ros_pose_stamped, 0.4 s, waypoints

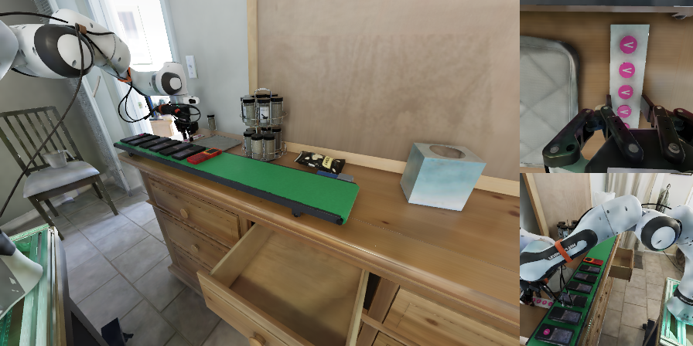R 659 392 12, 0 0 -100, -24 97 0, 44. Camera 250 -611 335, 59 66 -47, 73 -68 -4
pose: {position: {x: 0.6592, y: 0.3921, z: 0.0116}, orientation: {x: 0.123, y: -0.992, z: -0.001, w: 0.000}}
gripper: {position: 0.0438}

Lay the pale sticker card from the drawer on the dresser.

pose: {position: {x: 0.6584, y: 0.3927, z: 0.0121}, orientation: {x: 0.122, y: -0.993, z: -0.001, w: 0.001}}
gripper: {position: 0.0576}
